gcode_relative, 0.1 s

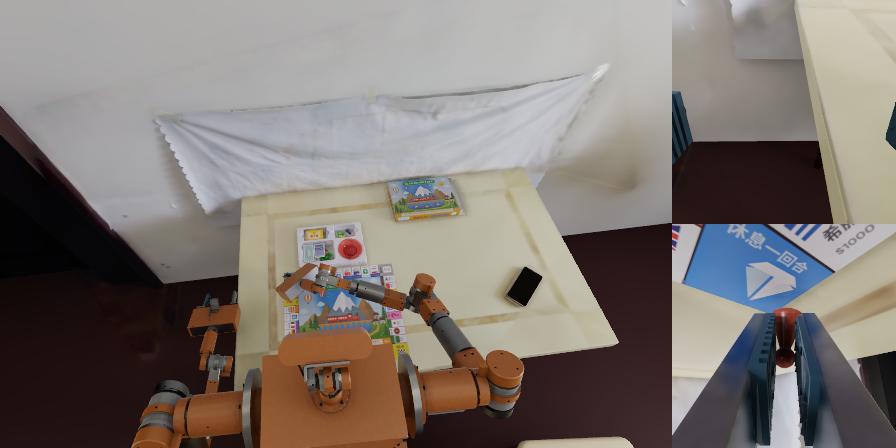R 534 147 41, 56 44 -70, -62 79 0, 8. L 462 389 74, 92 0 -39, 1 -100 2, 88. Camera -147 -15 1348, 57 -3 -82, -9 -100 -3

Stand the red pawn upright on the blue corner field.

T1 G91 G1 X2.7 Y0.3 Z-1.7 A-0.4 B-0.3 C0.1 S2.4
